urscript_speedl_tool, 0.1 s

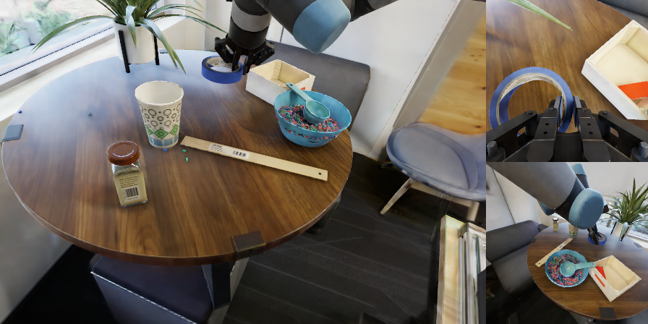R 27 289 650, -4 87 50, 100 0 7, 14. Camera 395, 7 67 74, 99 -11 0

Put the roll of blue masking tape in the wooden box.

speedl(in_tool([-0.004, 0.001, -0.002, 0.00, 0.00, 0.00]), a=5)
rq_move(255)
